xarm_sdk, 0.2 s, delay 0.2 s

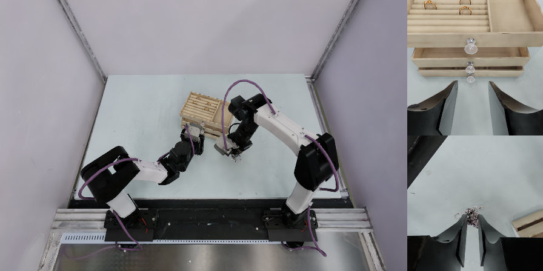R 213 -91 147, -36 40 -84, 73 69 1, 14. L 318 46 110, 91 -36 -18, -37 -93 0, 40. Camera -181 14 952, 51 1 -86, 0 -100 -1
right.set_servo_cartesian([213.5, -91.2, 147.3, 179.3, -32.4, 133.7])
right.set_gripper_position(141)
left.set_servo_cartesian([317.7, 46.2, 110.2, 179.8, -79.5, -21.4])
left.set_gripper_position(392)

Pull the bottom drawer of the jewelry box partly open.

right.set_servo_cartesian([213.4, -91.5, 147.3, 179.3, -32.3, 133.7])
right.set_gripper_position(0)
left.set_servo_cartesian([363.9, 36.4, 23.3, 180.8, -69.7, -21.6])
